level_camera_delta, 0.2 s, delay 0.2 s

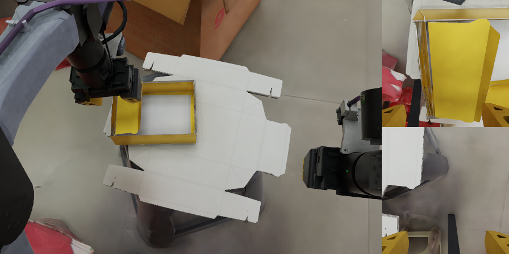R 235 570 128, 1 97 23, 99 2 -11, 56. L -144 601 278, 12 99 -7, 99 -12 3, 55. Camera 700, 0 94 34, 100 0 0

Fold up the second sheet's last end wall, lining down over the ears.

R518498491504498498501 L494502505505499511501
